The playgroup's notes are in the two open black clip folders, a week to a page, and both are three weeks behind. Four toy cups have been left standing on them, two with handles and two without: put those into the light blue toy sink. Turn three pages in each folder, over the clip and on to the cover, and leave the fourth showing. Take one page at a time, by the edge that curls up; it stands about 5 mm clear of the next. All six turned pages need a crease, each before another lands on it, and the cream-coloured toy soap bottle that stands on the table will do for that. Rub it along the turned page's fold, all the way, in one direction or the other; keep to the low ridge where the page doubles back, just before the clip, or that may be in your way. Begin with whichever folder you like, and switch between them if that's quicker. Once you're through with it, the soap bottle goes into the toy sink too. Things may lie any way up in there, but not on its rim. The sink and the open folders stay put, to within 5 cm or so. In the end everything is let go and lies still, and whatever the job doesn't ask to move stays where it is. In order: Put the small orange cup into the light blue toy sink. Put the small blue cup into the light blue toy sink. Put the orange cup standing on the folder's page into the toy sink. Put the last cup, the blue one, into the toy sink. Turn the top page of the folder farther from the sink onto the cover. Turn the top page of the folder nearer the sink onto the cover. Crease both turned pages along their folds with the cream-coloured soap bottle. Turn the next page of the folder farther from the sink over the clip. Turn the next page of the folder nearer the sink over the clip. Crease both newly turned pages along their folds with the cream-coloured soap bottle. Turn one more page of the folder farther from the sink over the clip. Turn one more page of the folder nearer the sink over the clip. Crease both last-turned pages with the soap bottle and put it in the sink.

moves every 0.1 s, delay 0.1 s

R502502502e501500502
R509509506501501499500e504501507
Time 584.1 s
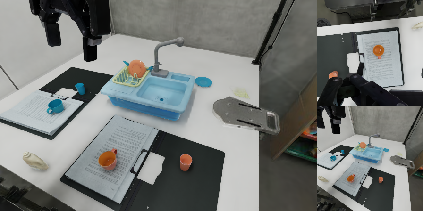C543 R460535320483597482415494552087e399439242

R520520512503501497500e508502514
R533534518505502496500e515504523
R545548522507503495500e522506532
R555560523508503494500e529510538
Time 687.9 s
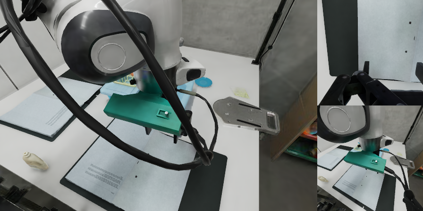C543 R500591318506600497408507539073e420452273

R502501501
R502501501
R502501501
R502501501
R502501501
R502501501
R500502502500501500500e501501502
R496503505501502500500e499501502
R489504510501504500500e497501504
R481507515501507500500e494500505
R471509520502509501500e491500507
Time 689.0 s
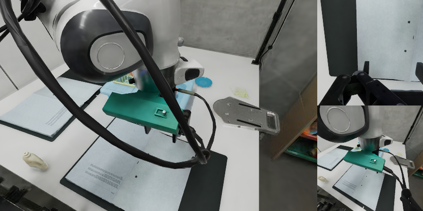C543 R499591320506600497409507541073e419452273

R462512524502512501500e489500508
R455513527503514500500e486499508
R449514528504517500500e484498508
R443515528504518500500e482498507
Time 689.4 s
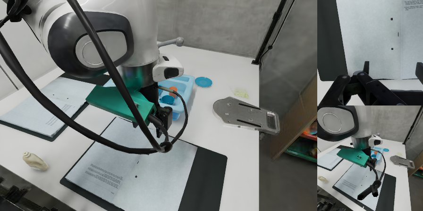C543 R489594326505600497414506551073e416451275

R438515527505520500500e480497506
R434515524505522501500e478497505
R430514521505523501500e476496504
R427513517504524501500e475495502
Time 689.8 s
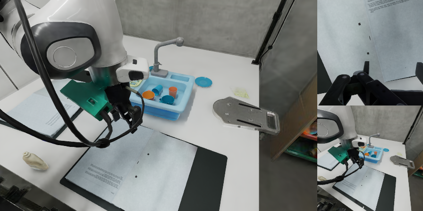C543 R468600336504600498427504568073e409451279

R425512512504525500500e474494500
R424511507504526500500e474494497
R424510502504526501500e474493495
R425509497504527501500e474493494
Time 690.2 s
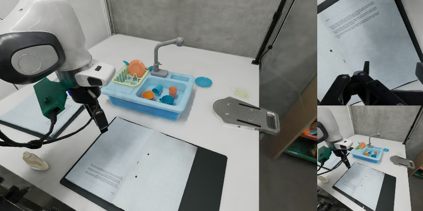C543 R448604340504600498443504582073e402451281

R428508492503527501500e475493492
R432507488503526500500e476493491
R435506484503526500500e477493490
R440505481503525500500e478493489
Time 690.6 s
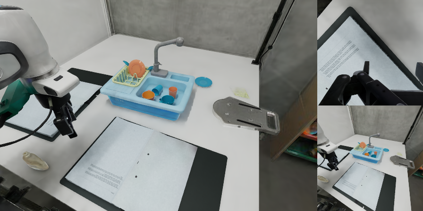C543 R426608338504600498465503594073e393450281

R444504478503524500500e479494488
R450503477503523499500e481494488
R455502476503522499500e483494487
R460502476503521499500e485494487
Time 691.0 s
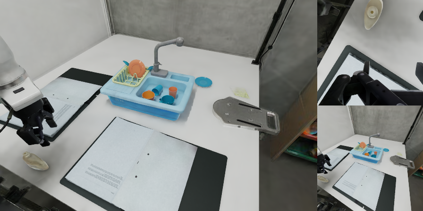C543 R408611332505600497489503599073e385450279

R466501477503519500500e488495488
R471500479503517500500e490495488
R477499481503515500500e492495488
R481498484503513500500e494495489
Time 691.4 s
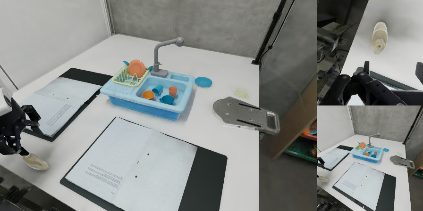C543 R399613326506600497504503600073e381449278

R486497487503510500500e496495490
R490496491503508500500e499495491
R495496494502505500500e501496492
R497495497502504501500
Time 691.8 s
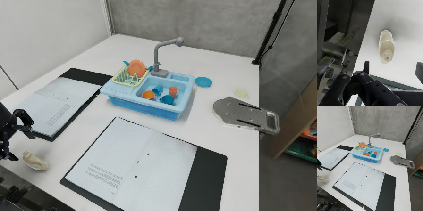C543 R395613323507600497512502599073e379449276

R499495498502502501500
R500495499
R500495498
R500496498
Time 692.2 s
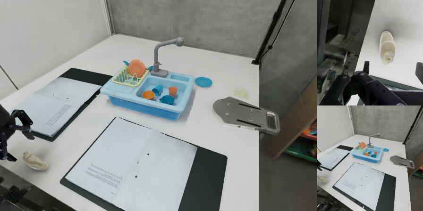C543 R394613323507600498514501599073e379448276

R500497499
hold
hold
hold
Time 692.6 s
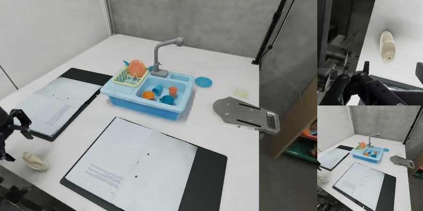C543 R394612322506600499515500599073e380448274

hold
hold
hold
R500511500
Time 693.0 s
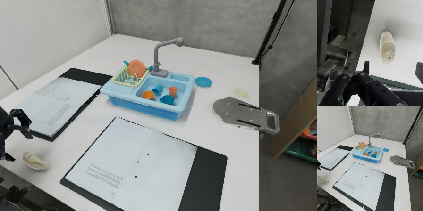C543 R394612322506600499515500599073e380448275

R499521501
R501530500
R504536500
R505532501
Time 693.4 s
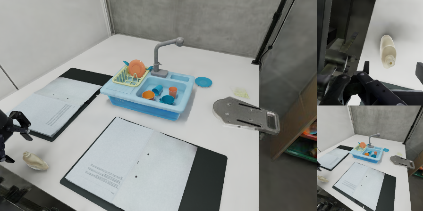C543 R393615322505600501515499599073e381449278

R504530503
R502527505
R501526505
R501524504
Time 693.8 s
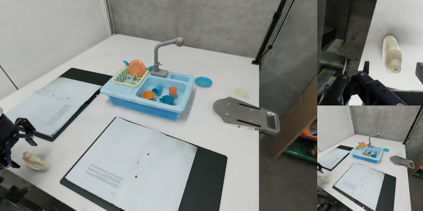C543 R394621321506600500515499599073e383454285

R502523504
R502522503
R502521503
R502520503
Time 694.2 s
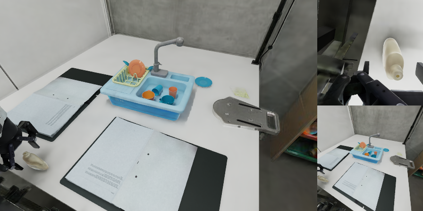C543 R393624322506600500515499599073e383457290

R502519503
R502516503
R502513502
R501511502499499499460
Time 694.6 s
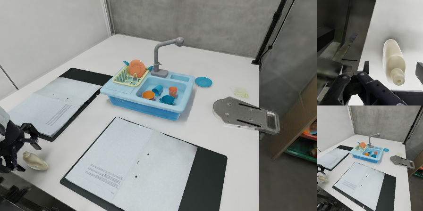C543 R394627322506600500516499599073e384459293

R501510502499499499460
R501509502499499499460
R501509502499499499460
R501509501499500499460
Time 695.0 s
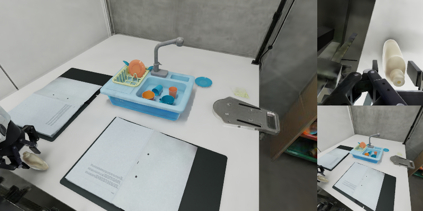C543 R394628322506600500515499599045e384460293

R501507501499500499460
R500504501499500500469
R499503500499500500471
R499503500499500500471
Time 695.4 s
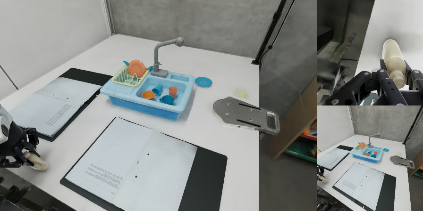C543 R394629322506600500515499599028e383461294

R499503500499500500471
R499503500
R500503500
R499503500
R499503500
R499503500
R499503500
R499503500
R499503500
R500503500
R499503500
R499503500
R499503500
R499503500
R500503500
R499503500
R500503500
R499503500
R500487500
R500471500
R513465497499501499490
R524460493499503500490
R528462488499504501490
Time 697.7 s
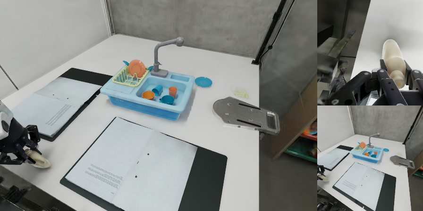C543 R397626324509600499515499599028e381459292

R535471482499505501490
R539479479499505501490
R540486478499505501490
R542490477498505501490
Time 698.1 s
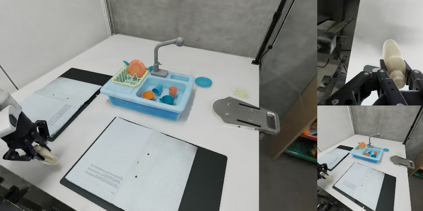C543 R408620322510599499520499598028e384455287

R544491478499505500490
R544492478499504500490
R543493477499504500490
R543494476500504500490
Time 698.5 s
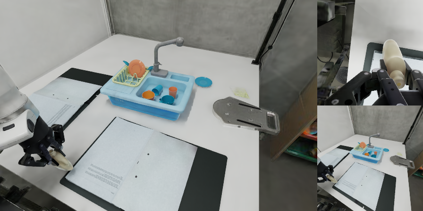C543 R422620317512599497526500597028e390454287

R543495476500505499490
R543496475500505499490
R542497474500505499490
R541498474499504499490
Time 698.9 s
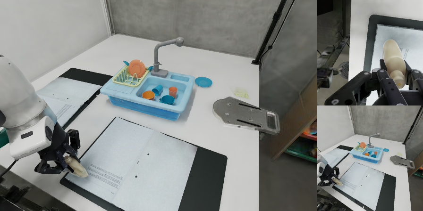C543 R436619312513599496531500595028e398455287

R541499472499504499490
R541499473500504499490
R539500475500504499490
R529499481500503499490
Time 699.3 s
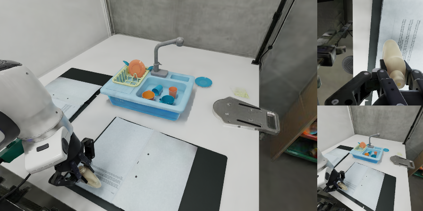C543 R448620304514599494536500593028e405456286

R524499484
R519499487500502499490
R517499488
R516499489
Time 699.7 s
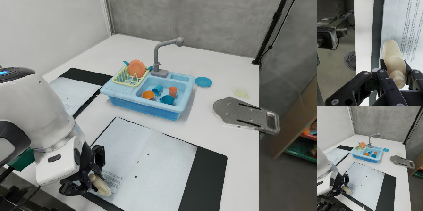C543 R456620299515599493539500592028e410457286

R515498490500501500490
R513498491
R511497492501501500490
R510497492
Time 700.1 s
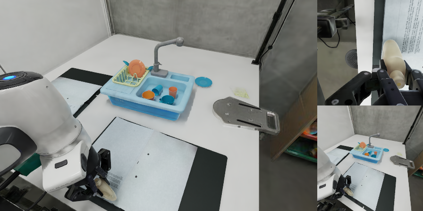C543 R460621297516598492540500591028e413457286

R509497492501501500490
R508498493
R505498496
R503498498
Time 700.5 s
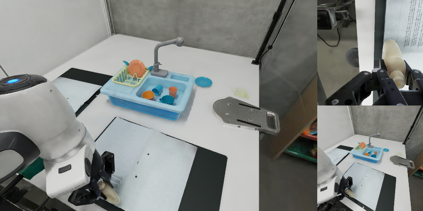C543 R463621295516598492542500591028e415458285

R501497499
R500497499
R499497499
R499497499
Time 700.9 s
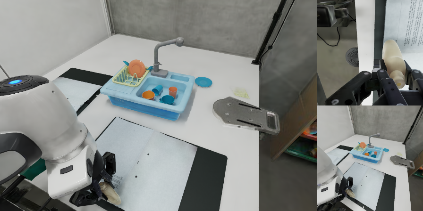C543 R463621295516598492541500591028e416458285

R499497499
R498497500
R497497500
R497497501
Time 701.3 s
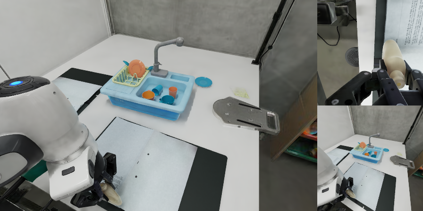C543 R464621294516598493541500591028e416458285

R497497501
R497497500
R497498499
R497499499
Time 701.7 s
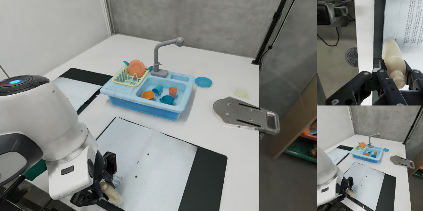C543 R464621295516598493541499591028e416457284

R498499499
hold
hold
hold
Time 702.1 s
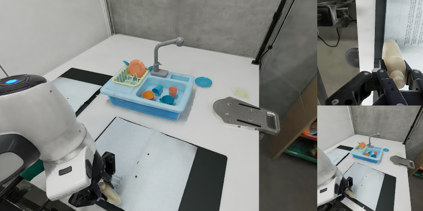C543 R463620294516598493541499591028e416457284

hold
R500508500
R500514500
R500517499
R503518498
R505519498
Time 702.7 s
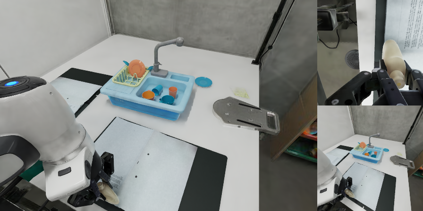C543 R462621295515599494541499591028e418457284

R505519499
R507518504
R509517507
R513514514
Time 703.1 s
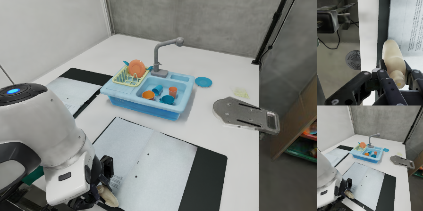C543 R462624294515599494541500591028e420459285

R515512519
R516511523
R515511525
R514511526
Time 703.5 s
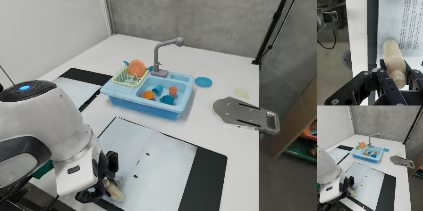C543 R464624299516599495541498591028e420461286

R515511525497500499490
R515511524497500499490
R516511523497500499490
R516511523497501499490
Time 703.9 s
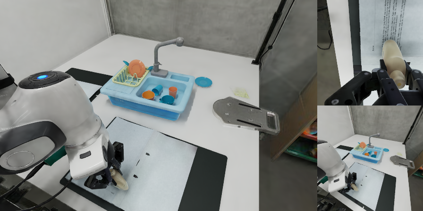C543 R467625306516599496541498591028e419462288

R517511522497501499490
R517511523497501499490
R517511523497501499490
R517511523497501499490
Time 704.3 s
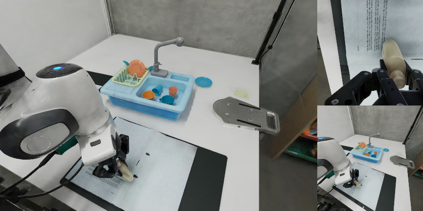C543 R470625313516599495541498591028e418463290

R516511524497500499490
R516511524497500499490
R516511524497500499490
R516511524497501499490
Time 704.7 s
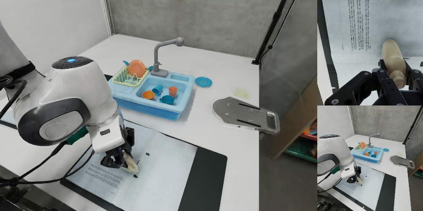C543 R474624320516599495541498591028e417465293

R516512524497501499490
R516512525497501499490
R515512525
R515512525
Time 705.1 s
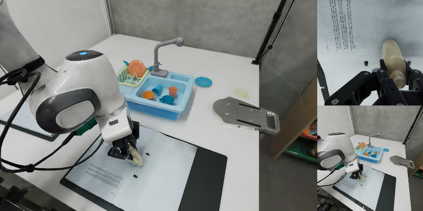C543 R477624326516599495541498591028e417467295

R515512525
R515512525
R515512526
R515512526
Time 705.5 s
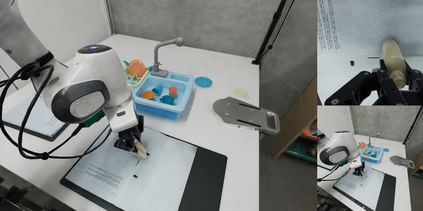C543 R480624333516599495542498591028e416469297

R515512526
R515512526
R514512526
R514513526497499499490
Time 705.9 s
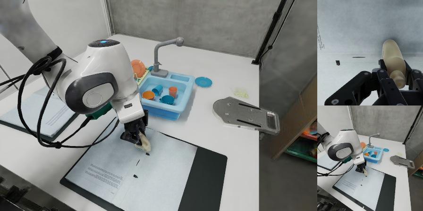C543 R483624340516599495542498591028e417472299

R514513527497499499490
R514513527497499499490
R514513527497500499490
R514514527497500499490
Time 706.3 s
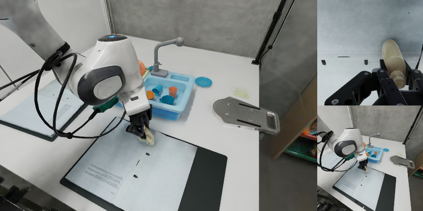C543 R486624347515599495542498591028e417475301

R513514527497499499490
R513514527497499499490
R513514527497499499490
R513514527497499499490
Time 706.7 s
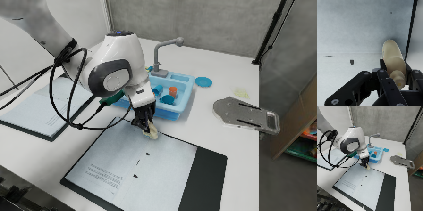C543 R489624353515599495542498591028e418478303

R513515527497499499490
R511507523497500499490
R510499519
R500487514497496499490
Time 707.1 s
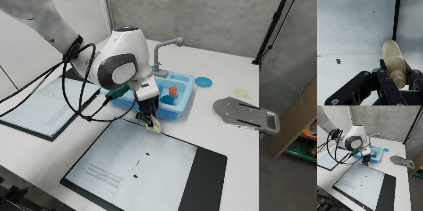C543 R493623360516599495542498591028e418481304

R491479512497493500490
R473484512497486500490
R458490513498480500490
R457498508498481501490
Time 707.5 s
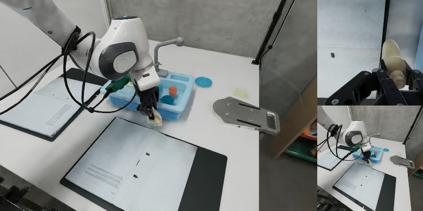C543 R492617364517598495536498593028e417479304

R452503507498479501490
R451505507499477500490
R459505505499480500490
R456504507499479500490
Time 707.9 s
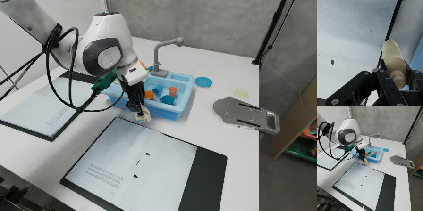C543 R480616367518598497518499598028e412475303

R454504508500477500490
R460503507500480500490
R457504508500479500490
R455503509499477500490
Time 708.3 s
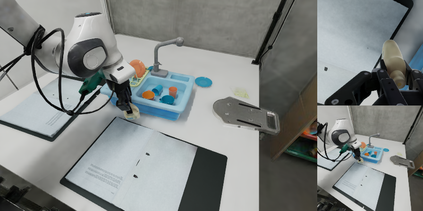C543 R469617371518598501499499600028e409473302

R461504508499480500490
R458504509500479500490
R456504511500477500490
R462505508500480500490
